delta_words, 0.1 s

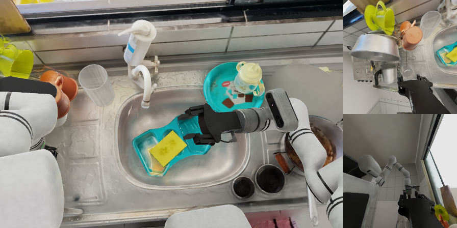R 33 594 186, -84 -49 -24, -26 -3 96, 38. L -320 709 150, -32 95 1, 95 32 -4, 60. Camera 928, 0 94 34, 100 0 0

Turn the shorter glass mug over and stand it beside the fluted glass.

R right 0 L left 3 down 29 away 11 tipaway 0 open 2
